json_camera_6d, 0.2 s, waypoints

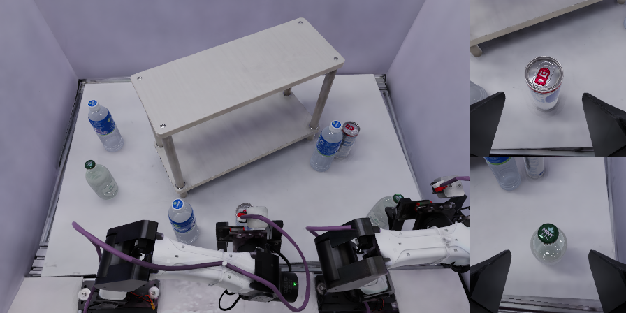R 417 123 816, -10 -55 83, 99 -8 7, 88. L 30 167 826, -3 -65 76, 100 -3 2, 88. Camera 942, 0 -53 -85
{"right": {"position": [0.417, 0.123, 0.816], "rotation": [-0.029, -0.832, -0.554, 0.995, -0.079, 0.066], "gripper": 0.088}, "left": {"position": [0.030, 0.167, 0.826], "rotation": [-0.010, -0.756, -0.654, 0.999, -0.028, 0.018], "gripper": 0.088}}

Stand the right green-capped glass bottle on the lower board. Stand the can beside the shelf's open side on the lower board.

{"right": {"position": [0.423, 0.134, 0.837], "rotation": [-0.049, -0.832, -0.552, 0.996, -0.085, 0.041], "gripper": 0.088}, "left": {"position": [0.034, 0.173, 0.842], "rotation": [-0.024, -0.761, -0.648, 0.999, -0.036, 0.006], "gripper": 0.088}}
